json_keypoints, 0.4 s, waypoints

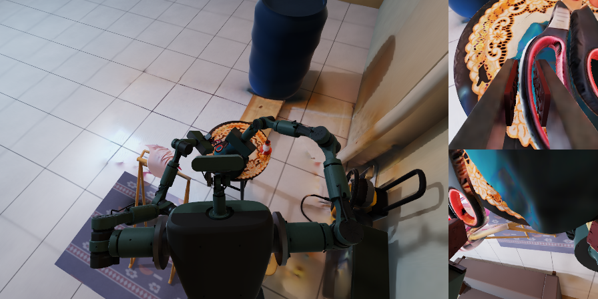R 487 -59 141, -1 41 -91, -65 -69 -31, 86. L 578 46 112, 44 -59 -68, -81 -59 -1, 10. Camera -110 -21 1241, 49 0 -87, -3 -100 -2
{"right": {"points": [487.7, -108.7, 250.0, 521.3, -22.5, 157.0, 452.3, -96.0, 124.4]}, "left": {"points": [525.5, 116.8, 193.2, 565.7, 36.7, 112.0, 590.0, 54.4, 112.2]}}

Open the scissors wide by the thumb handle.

{"right": {"points": [486.7, -107.2, 247.9, 520.5, -21.5, 154.5, 452.0, -95.6, 121.9]}, "left": {"points": [520.7, 112.3, 193.5, 564.0, 34.7, 112.2, 580.3, 46.2, 112.3]}}
